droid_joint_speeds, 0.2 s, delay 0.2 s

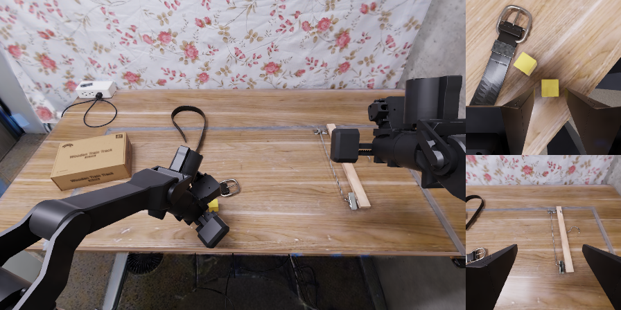R joints 2 66 64 -38 2 2, 342 -241 258, 77 0 -64, -1 -100 -2, 86. L joints -21 88 48 -28 12 25, 288 102 46, 25 -32 -91, -75 -66 2, 40. Camera -45 27 636, 68 1 -73, 1 -100 -1

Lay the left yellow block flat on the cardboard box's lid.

[0.00, 0.00, 0.00, 0.00, 0.00, 0.00, 0.00, 0.00, 0.07, -0.05, 0.11, 0.00, 0.00, 0.52]
